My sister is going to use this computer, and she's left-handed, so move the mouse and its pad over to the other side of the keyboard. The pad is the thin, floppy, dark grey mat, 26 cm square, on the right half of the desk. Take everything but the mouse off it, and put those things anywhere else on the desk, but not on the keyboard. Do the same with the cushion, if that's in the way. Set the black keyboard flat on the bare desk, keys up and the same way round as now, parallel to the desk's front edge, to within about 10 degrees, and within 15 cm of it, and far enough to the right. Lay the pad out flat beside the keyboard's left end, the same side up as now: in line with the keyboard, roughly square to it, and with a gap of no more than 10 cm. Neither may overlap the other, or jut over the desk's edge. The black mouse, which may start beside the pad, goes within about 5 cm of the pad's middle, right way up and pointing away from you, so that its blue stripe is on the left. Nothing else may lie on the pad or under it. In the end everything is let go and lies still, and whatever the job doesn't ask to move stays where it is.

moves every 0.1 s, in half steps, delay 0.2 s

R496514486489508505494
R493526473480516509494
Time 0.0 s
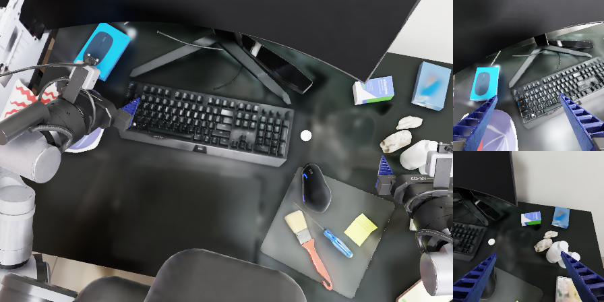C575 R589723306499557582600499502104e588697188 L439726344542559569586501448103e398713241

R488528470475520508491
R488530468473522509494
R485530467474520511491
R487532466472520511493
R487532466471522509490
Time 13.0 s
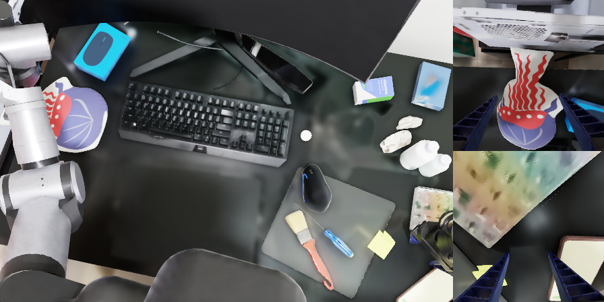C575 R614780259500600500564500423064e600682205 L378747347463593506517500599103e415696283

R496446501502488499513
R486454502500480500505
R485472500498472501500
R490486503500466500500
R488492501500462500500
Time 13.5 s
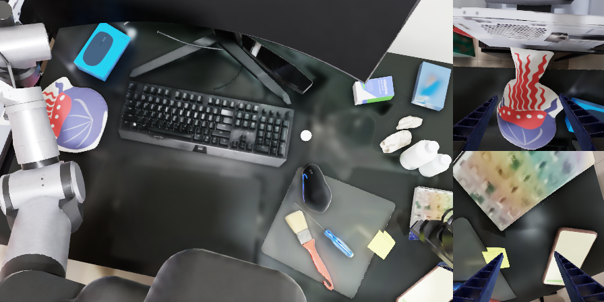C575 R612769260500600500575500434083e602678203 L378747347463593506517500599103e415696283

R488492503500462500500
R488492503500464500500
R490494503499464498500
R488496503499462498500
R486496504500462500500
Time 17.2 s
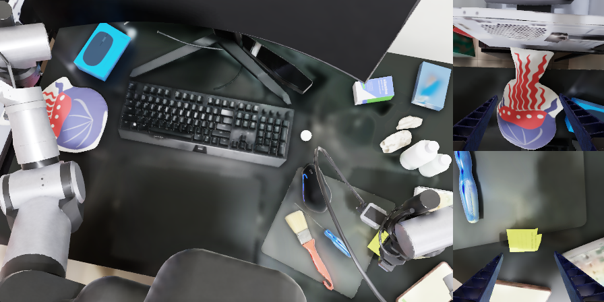C575 R594776264500600500563500578083e601679207 L378747347463593506517500599103e415696283

R499516496
R499516496
R499512496
R499512496
R499514498
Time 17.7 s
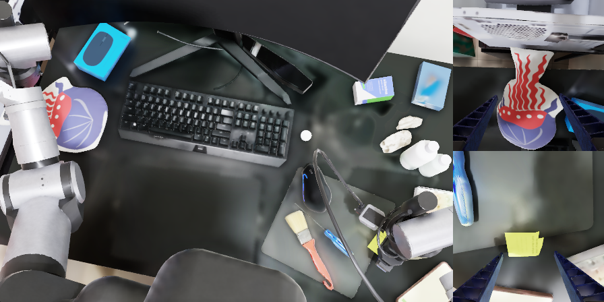C575 R594778263500600500563500578083e601681207 L378747347463593506517500599103e415696283

R499510498500500500477
R499504498500500500477
R499502496500502500487
R499502496
R499502496
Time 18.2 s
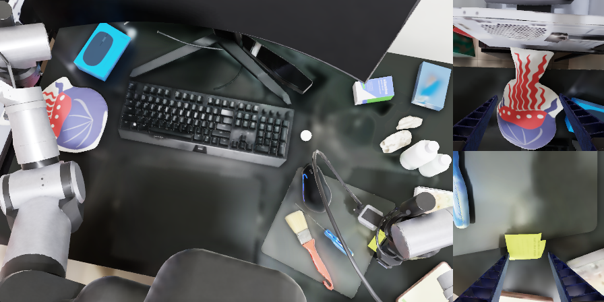C575 R594780263500600500563500578063e600682207 L378747347463593506517500599103e415696283

R499502496
R499502496498500501506
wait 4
R509502487 L490522501500502500500
R519502479 L482542501500504500500
R528500474 L476558494498506499500
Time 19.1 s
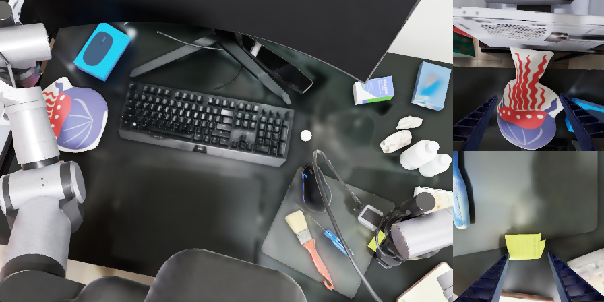C575 R595780262500600500563500578063e601681206 L377749348463592507518500598103e415696282

R528500474 L476560496498508499500
R535500476 L476564496
R500500500 L500500500
R500500500500500500500 L500500500
R489500507 L495504512
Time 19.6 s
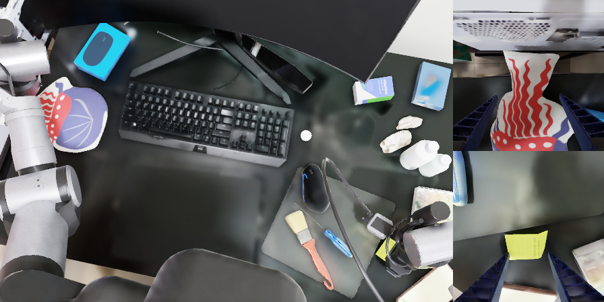C575 R600780258501600499564501577063e602679203 L373760346464593506522502598103e413697281

L497514495
hold
hold
hold
hold
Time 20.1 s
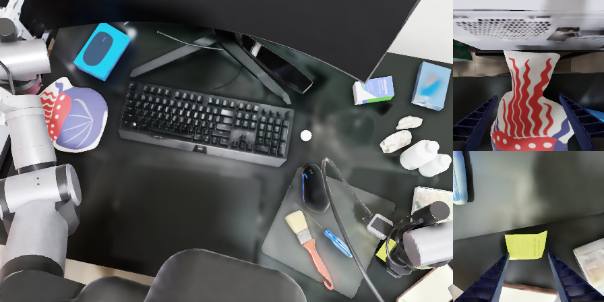C575 R599780258499600499562501578063e602679203 L373760348464593508522501597103e413696281

R508498500 L493514504502502501500
R517494495 L485530506
R534494489 L487538499
R541496491 L493530498
R531496498 L500516500
R525496500 L500512500
R525496502 L498512501
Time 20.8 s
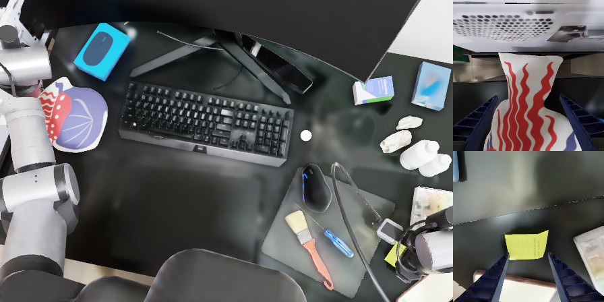C575 R605780255499600498562502578063e603677201 L371767349463593509523500597103e412696281

R527496499 L498514499
R519496501 L498510499
R514496505 L500506500
R512496505 L500506500
R512496505 L498510501
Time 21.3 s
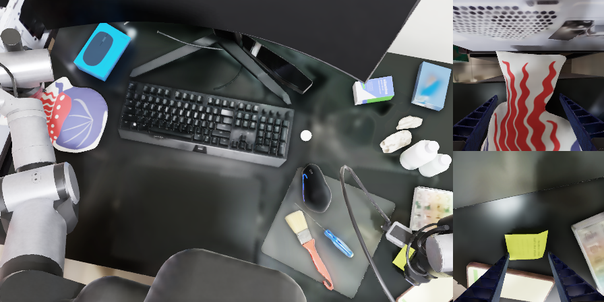C575 R609780253499600498562502578063e603676200 L371770349463593509523500597103e413696282

R514496505 L498512499
R512496505 L499512498
R510496506 L499508498
R508496506502500499514 L500504500500502500460
R506496507502500499514 L500500500500502500460
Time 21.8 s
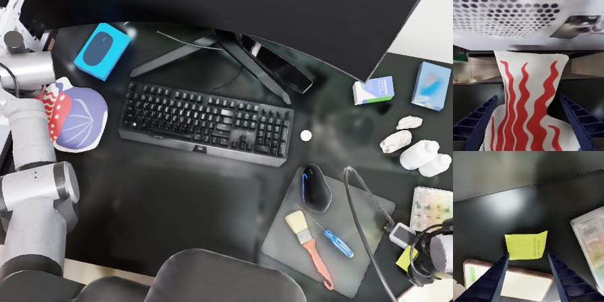C575 R610780253499600498562502578063e603675200 L371772349463593509523500597103e413695282

R504496507502500499510 L499500498500500500461
R502496508 L499502498500500500470
R502496508 L501502498500500500470
R502496508 L501502498500500500470
R503498505
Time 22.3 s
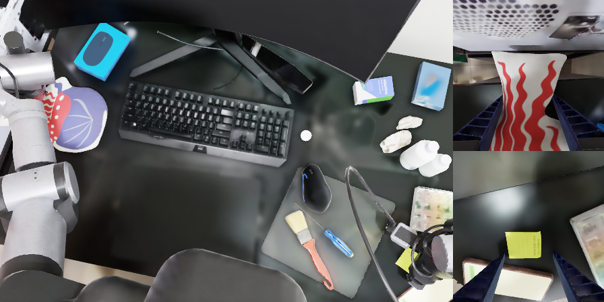C575 R611780253498600498563502578077e603675200 L371772349463592510524499597080e413695282

R503498503
Re503490503
hold
hold
hold
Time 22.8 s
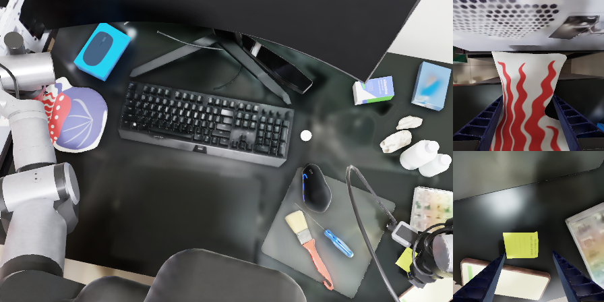C575 R611779254499600499562501578077e603674201 L371772349463592510524499597080e413696282

hold
hold
hold
hold
hold
hold
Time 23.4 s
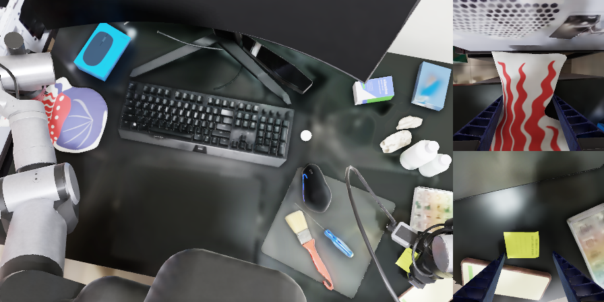C575 R611779254499600499562502578077e604673200 L371772349463592510524499597080e413696281

hold
R498476501
R498454501
R486444504 L498500494
R472444503502500501500 L496500486
R453460508508502506492 L495500483
R441476511509502510492 L495500483
R433486511509502512489 L495500483
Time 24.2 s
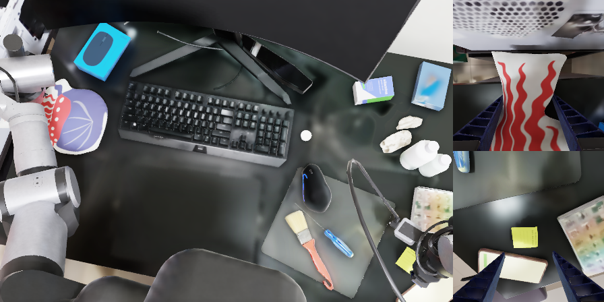C575 R606767255497600502564500577074e606666199 L371772347463593510524499597080e413698279

R433488513509504510493 L494500483
R433492511507504511490 L494500483
R434492515509502510493 L493500481
R431494514509502510490 L493500481
R429492514509502510493 L494500483
